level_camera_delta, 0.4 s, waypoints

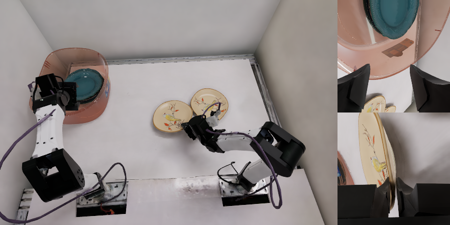R 82 882 423, -23 62 75, 49 74 -46, 8. L -402 723 491, -28 72 64, 3 -66 75, 63. Camera 940, 0 87 49, 100 0 0

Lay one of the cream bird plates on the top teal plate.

R474352523517502521492 L637446463528540493501
